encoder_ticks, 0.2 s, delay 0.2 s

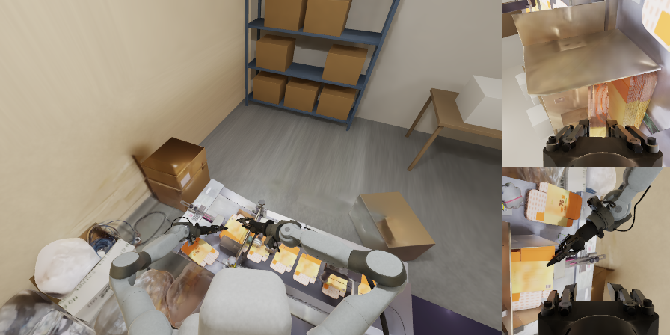R joints 51 42 -97 108 -4 6 -8, 543 38 346, 43 74 -52, 9 54 84, 49. L joints -4 -44 70 -59 60 -26 -34, 625 143 126, 38 -82 -42, 19 52 -83, 24. Camera -58 -47 1362, 70 4 -71, 8 -100 1
2624,2531,943,3277,2000,2111,1956,49,1998,1543,2847,1372,2736,1748,1659,24

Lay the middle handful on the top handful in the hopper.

2624,2531,943,3277,2000,2111,1956,50,1973,1565,2845,1318,2675,1707,1794,44
